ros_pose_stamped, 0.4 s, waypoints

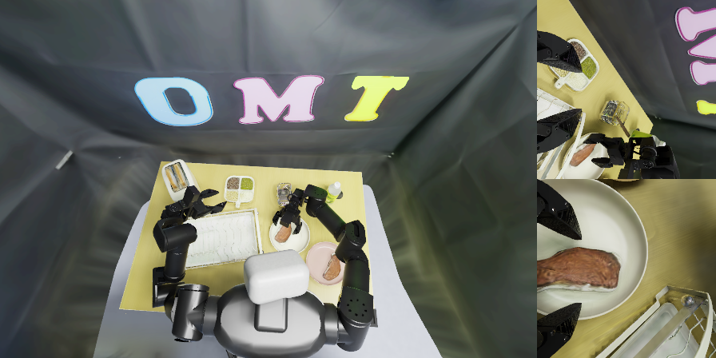R 385 -53 21, -39 18 -90, 39 92 1, 92. L 449 243 286, 56 -60 -58, -73 -68 0, 55. Camera 46 9 1357, 43 3 -90, 6 -100 0
right_pose: {position: {x: 0.3849, y: -0.0530, z: 0.0213}, orientation: {x: -0.194, y: -0.956, z: -0.048, w: 0.215}}
right_gripper: {position: 0.0917}
left_pose: {position: {x: 0.4486, y: 0.2431, z: 0.2855}, orientation: {x: 0.814, y: -0.354, z: 0.423, w: 0.182}}
left_gripper: {position: 0.0546}

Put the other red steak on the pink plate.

right_pose: {position: {x: 0.3792, y: -0.0525, z: 0.0081}, orientation: {x: -0.195, y: -0.957, z: -0.041, w: 0.213}}
right_gripper: {position: 0.0524}
left_gripper: {position: 0.0551}
